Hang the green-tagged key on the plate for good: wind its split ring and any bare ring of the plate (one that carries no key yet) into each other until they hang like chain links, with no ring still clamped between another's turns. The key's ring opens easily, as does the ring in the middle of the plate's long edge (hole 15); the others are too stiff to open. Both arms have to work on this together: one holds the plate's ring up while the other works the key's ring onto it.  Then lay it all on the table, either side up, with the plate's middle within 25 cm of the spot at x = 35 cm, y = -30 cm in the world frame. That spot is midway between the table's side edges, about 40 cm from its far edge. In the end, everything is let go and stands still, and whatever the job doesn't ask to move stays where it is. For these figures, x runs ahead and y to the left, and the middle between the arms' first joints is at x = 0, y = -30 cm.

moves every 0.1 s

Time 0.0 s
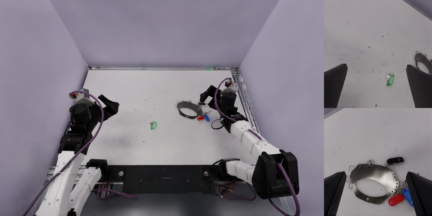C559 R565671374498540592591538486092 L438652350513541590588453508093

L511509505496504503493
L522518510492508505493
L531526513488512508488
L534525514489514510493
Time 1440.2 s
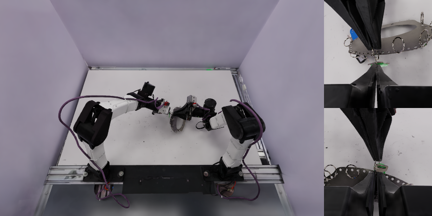C559 R517687352401504515515498599002 L515685355584553489464540415003

L499498500
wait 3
L499499501
L498498502
L498498502
L499498501
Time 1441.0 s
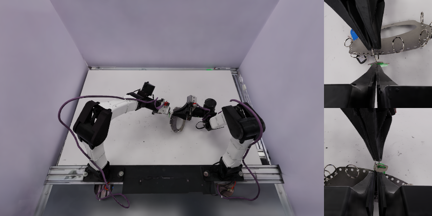C559 R516687352401504515515498599002 L515685355584553489464540416003

hold
hold
L499498501
L498498501
L499498501
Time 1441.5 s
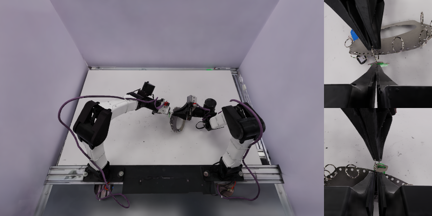C559 R516687352401504515514497599002 L514685355584553489464540416003

hold
R501502499
R501502499
R501502499
R501502499
R501502499
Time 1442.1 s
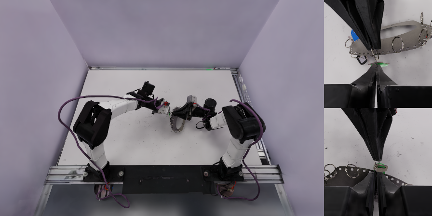C559 R516687352401503514514497599002 L514685355584553489464540416003

R501502499
R501503499
R501503499
R501503499
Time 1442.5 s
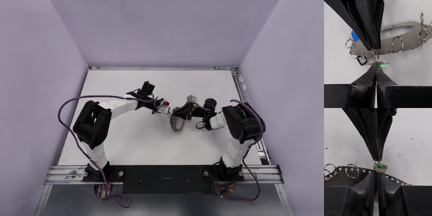C559 R516686352401503514514496599002 L514684355584552488464540416003

R501504499
R501504499
R501504499 L499500501
R501504499 L498500501
R501504499 L498500501
R501504499497500499499 L498500501
R501504499497500499499 L498501501
R501504499497500499499 L498501501
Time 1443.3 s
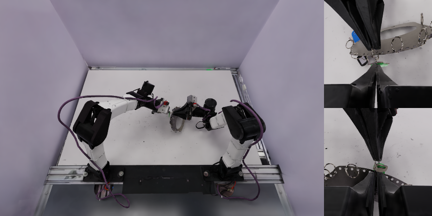C559 R516686352401503514514496599002 L514684355585552488464540416003

R501504499497500499499 L499501501
R501504499 L499501501
R501504499 L499501501
R501504499 L499502501
R501504499497501499499 L499502501
R501504499497501499499 L499502501
R501504499497501499499 L499502501
R501504499497501499499 L499501501
R501504499497501499499 L499502501
R501504499497501499499 L499502501500496501498
R501504499497500499499 L498502501499493500498
R501504499497501499499 L498502501498490500498
R501505499497501499499 L498502501497488500498
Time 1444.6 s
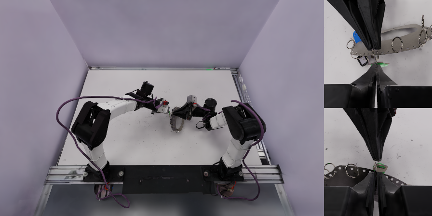C559 R516686352401503514514495599002 L514683355586551490467539414003

R501506500497501499499 L499503502498490501498
R502507500497501499499 L500504503499492502498
R503507501496501499499 L500504504500494502498
R503507501496501499499 L500504503501495502498
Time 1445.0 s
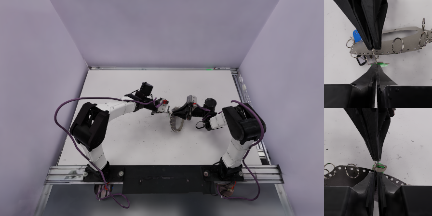C559 R516685352401503514514495599002 L514683355586550492471536412003

R503507501496501499499 L501504503502496502498
R503507501496501499499 L500504503502496502498
R503507501496501499499 L500504504502496502498
R503507501496501499499 L500504504502497501498
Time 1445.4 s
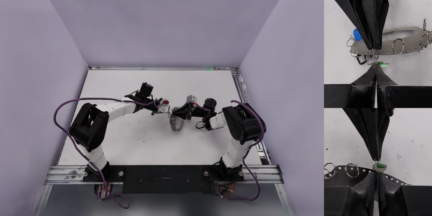C559 R516686352401503514514495599002 L514683355586551494472537411003

R503506501497501499499 L500503503
R503506500497501499499 L500503503
R502505500 L500502503
R502504500 L500501502
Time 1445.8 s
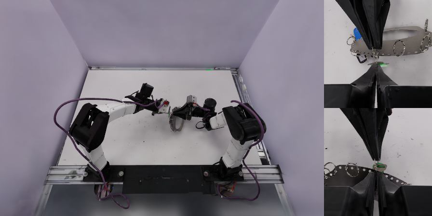C559 R516686352401504515515496599002 L514684355586551496473537411003

R502504500 L499501502
R502504499
R502504499
R501504499
R501504499
R502504499
R502504499
R502504499
R502504499
R501504499 L500501501500497500498
R501504499 L499501501499494500498
R501503499 L499501501498490499498
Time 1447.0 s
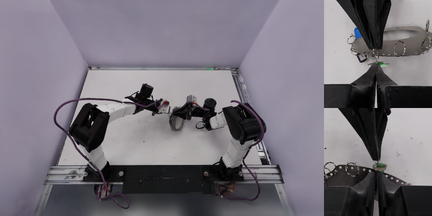C559 R516686352401504515515496599002 L514684355586551498475538411003

R501502498 L499500500497488499498
R501502498 L499499500497490500498
R501502499 L499499500497492501498
R501502499 L499499501497495501498
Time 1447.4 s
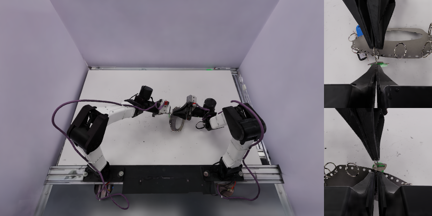C559 R516687352401504516515497599002 L514684355587550503482537409003

R501502498 L499499500499496501498
R501502499 L499499500499497501498
R501502498 L499499501500497501498
R501502498
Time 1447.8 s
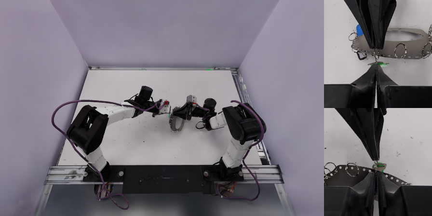C559 R516687352401504516515497599002 L514684355587550504483536408003

R501501498
R501502498
R501502498
R501502498
R501502498
R501502498
R501502498 L499499500499496500498
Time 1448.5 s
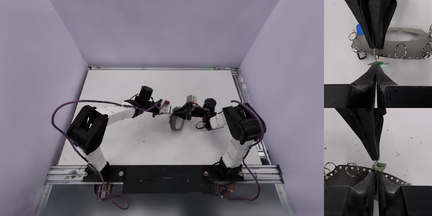C559 R516687352401504516515497599002 L514684355586550504484536408003

R501502498 L499499500498492500498
R501502498 L498499500498489499498
R501502498 L498499500497488499498
R501502498 L498499501497491499498
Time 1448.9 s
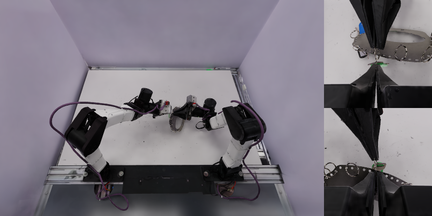C559 R516687352401504515515497599002 L514684355586549511491536407003

R501502499 L498499501497494500498
R501502499 L498499501498496500498
R501502499 L498499501
R501502499 L499499501
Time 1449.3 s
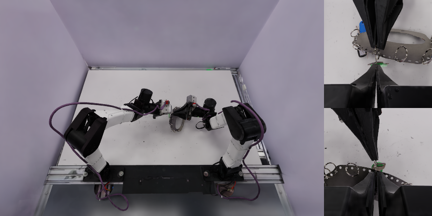C559 R516687352401504515515497599002 L514684355586549512494534406003

R501502499 L498499502
R501502499 L498499501
R501502499 L499499501
R501502499 L499499501
R501502499 L499499501
R501502499 L499499501
R501502499 L499499501
R501502499 L499499502
R501502499 L499499501500495500498
R501502499 L499500501499491499498
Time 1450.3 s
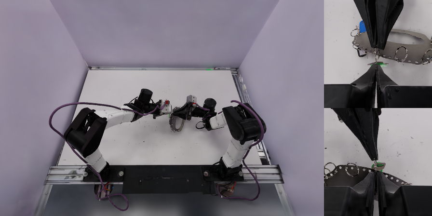C559 R516687352401504515515497599002 L514684355586549514496533406002

R501502499 L498500501499488499498
R501502499 L499499501498486498498
R501502499 L499500501498489499498
R501502499 L499499502498493499498
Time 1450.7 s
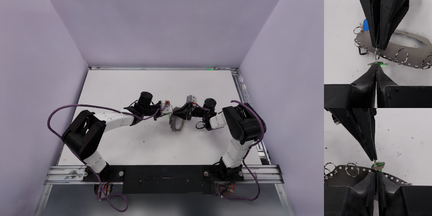C559 R516687352401504515515497599002 L514684355585548522506533406002

R501502499 L499500502498496500498
R501502499 L499500502
R501502500 L499500502
R501502500 L499500502
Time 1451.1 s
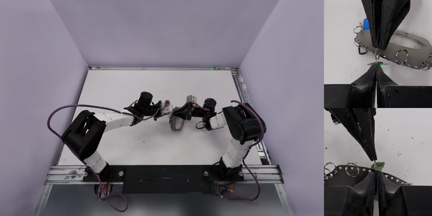C559 R516687352401504515515497599002 L514684355585548522507531405002

R501502500 L499500502
R501502499 L499500502
R501502500 L499500502
R501502500 L499500502
R501502500 L499500502
R501502499 L499500502
R501501500 L499500502
R501502499 L499500502500495500498
R501502499 L499500502500491499498
R501502500 L499500502499488498498
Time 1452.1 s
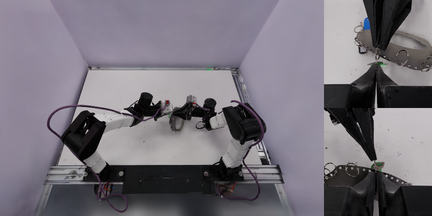C559 R516687352401504515515497599002 L514684355584548525511531405002

R501501500 L498500502499487498498
L498500502498490499498
L498500502499493499498
L498499502500496500498
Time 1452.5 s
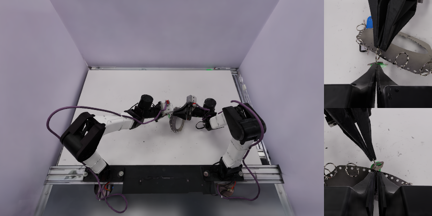C559 R516687352401504515515497599002 L514684355583547530518529406002

L499499502500497500498
L499499502
L499499502
L499499502
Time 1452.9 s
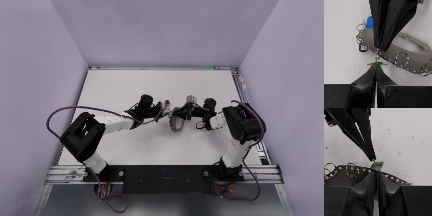C559 R516687352401504515515497599002 L514684355583547531519528406002

L499499502
L499499502
L499499502
L499499502
L499499502
L499499502
L499499502501495500498
L499499502501491499498
L499499502500488499498
L498500502500487498498
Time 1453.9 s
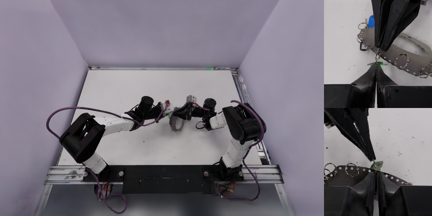C559 R516687352401505515515497599002 L514684355581547536525528407002

L498499503500490499498
L498499503500493499498
L499499503500495499498
L499499503501496500498
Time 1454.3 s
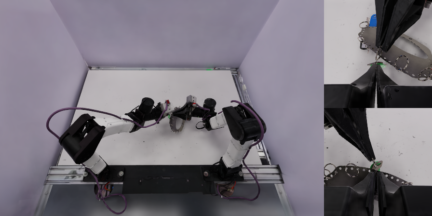C559 R516687352401505514514498599002 L514684355580547538529526408002

L499499503502497500498
L499499503502497500498
L499498503502497500498
L499499503502497500498
L499498503502497500498
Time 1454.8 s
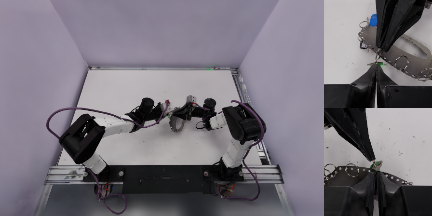C559 R516687352401505514514498599002 L514684355580547539530525408002

L499499503502498500498
L499498503503498500498
L499498503503498500498
L499499503503498500498
L499498503502494500498
L498498503501491500498
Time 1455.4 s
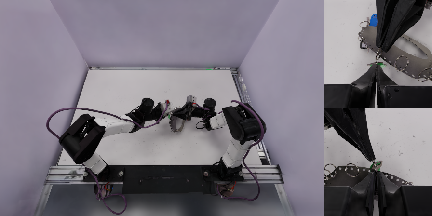C559 R516687352401505514514498599002 L514684355579547540531525408002

L498498503501488499498
L498498502501486499498
L498498503501489499498
L498498503501492499498
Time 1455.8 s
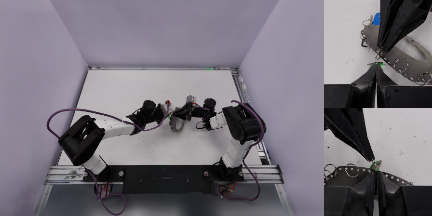C559 R516687351401505514514498599002 L515684355576547546539524411002

R501500502 L498498504501495499498
R501500502 L498498504502496499498
R501500502 L498498504502496500498
R502500502 L498498504503496500498
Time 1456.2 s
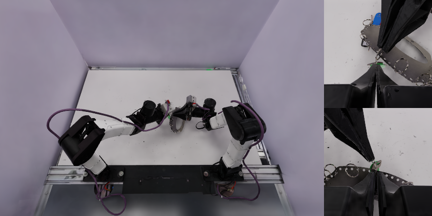C559 R516687351401505514514499599002 L515684355575546546540523411002

R501500502 L498498504503496500498
R501500502 L498498504503496500498
R501500502 L498498504503497500498
R501500502 L498498504503497500498
R501500502 L498498504503497501498
R501500502 L498498504503497501498
R501500502 L498498504503497501498
R501500502 L498498504502493500498
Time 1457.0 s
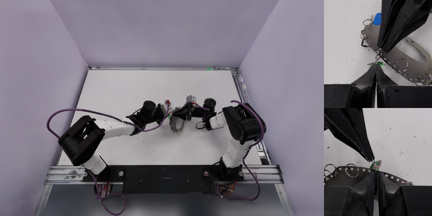C559 R516687351401505514514499599002 L514684355575546547541523412002

R501500502 L498498503501490499498
R501500502 L498498503501487499498
R501500502 L497498503500486498498
R501500502 L497498503500489499498
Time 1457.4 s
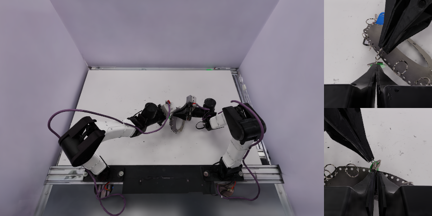C559 R516687351401505514514499599002 L515684355571546553548523415002

R501500502 L497498503501492499498
R502500502 L497498504501494499498
R502500502 L497498504502495500498
R501500502 L497498504502496500498
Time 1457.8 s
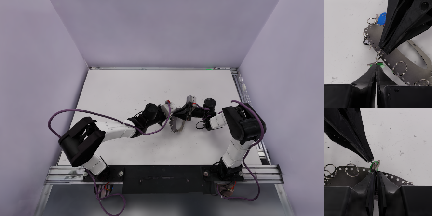C559 R516687351401505514514499599002 L515684355570546554551521417002

R501500502 L497498504502496500498
R502500502 L497498504502496500498
R502500502 L497498504502496500498
R501500502 L497498504502496500498
R501500502 L497498504503496500498
R501500502 L497498504503497501498
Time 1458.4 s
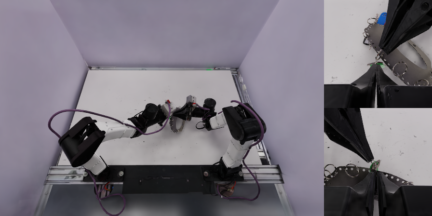C559 R516687351401505514514499599002 L515684355570546555551521417002

R502500502 L497498504503497501498
R502500502 L497498504503497501498
R501500502 L497498504503497501498
R501500502 L497498503502493500498
R502500502 L497498503501490500498
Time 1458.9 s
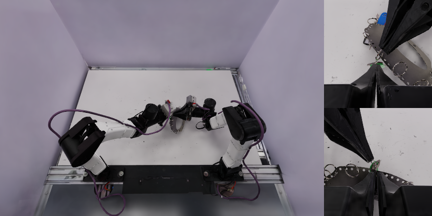C559 R516687351401505514514499599002 L515684355569546556552521417002

R502500502 L497498503500487499498
R501500502 L497497503500485499498
R501500502 L497498503500488499498
R502500502 L496497503501491499498
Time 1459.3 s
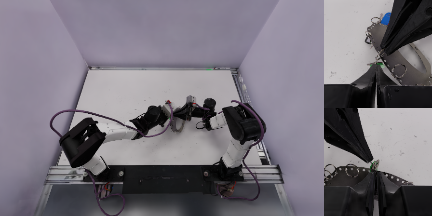C559 R516687351401505513513499599002 L515684355565546561560520422002

R502500503 L496497503501494500498
R502500503 L496498504501495500498
R501500503 L496498504501495501498
R501500503 L496498504502495501498
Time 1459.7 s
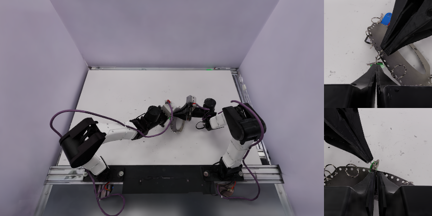C559 R516687351401505513513499599002 L515684355564546561561518423002

R502500503 L497497504502495501498
R502500503 L497498504502495501498
R502500503 L496498504502496501498
R502500503 L497498504502496501498
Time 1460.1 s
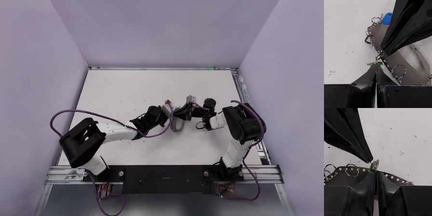C559 R516687351401505513513499599002 L515684355564546562561518423002

R502500503 L497498504502496501498
R501500503 L497498504502496501498
R502500503 L496498504502496501498
R502500503 L496497503505495498498
R502500503 L496497503508494496498
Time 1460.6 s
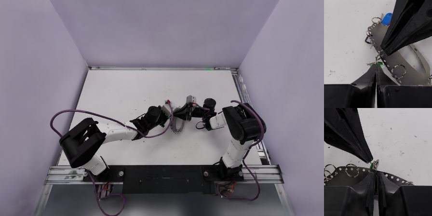C559 R516687351401505513513499599002 L515684354564545563562518424002

R502500503 L496497503507494496498
R502500504 L497497504506495497498
R502500505 L497497505504496499498
R502500505 L497497505504496499498
